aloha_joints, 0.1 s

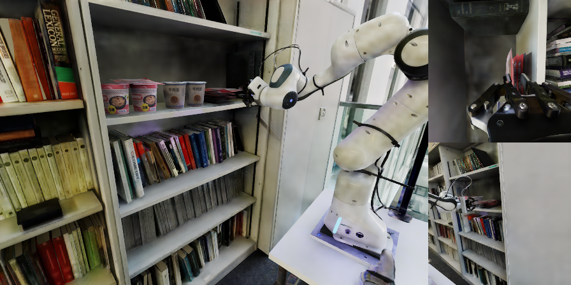R joints -9 -31 9 -144 -142 151 61, 564 -37 510, 94 -34 2, 1 -2 -100, 28. Camera -110 861 601, 66 -69 -31, -72 -69 1
[-0.165, -0.537, 0.152, -2.518, -2.473, 2.635, 1.057, 0.32]

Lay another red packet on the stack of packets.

[-0.161, -0.558, 0.129, -2.525, -2.486, 2.674, 1.073, 0.25]
